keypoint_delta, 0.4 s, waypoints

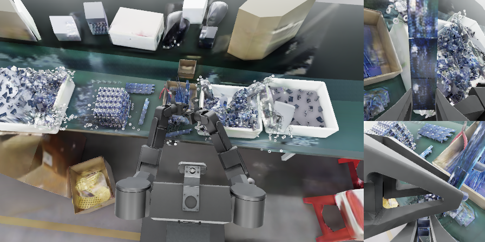R 36 1097 617, -71 55 44, 68 36 64, 12. L 38 1075 654, 72 48 50, 69 -58 -44, 25. Camera 1291, 1 89 46, 100 -1 0

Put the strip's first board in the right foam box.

R554485493527522518512509502 L500500500483514511517485489
